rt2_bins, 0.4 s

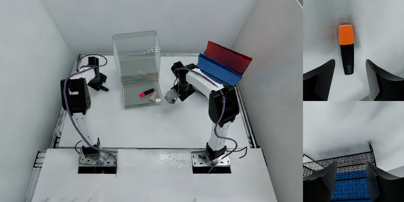R 369 -194 114, 10 -10 -99, 78 62 2, 50. L 459 356 41, 34 26 -91, 87 -46 19, 54. Camera -166 17 965, 48 0 -88, 0 -100 0

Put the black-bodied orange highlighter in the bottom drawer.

0 128 128 128 128 128 128 113 129 128 123 128 128 128 101
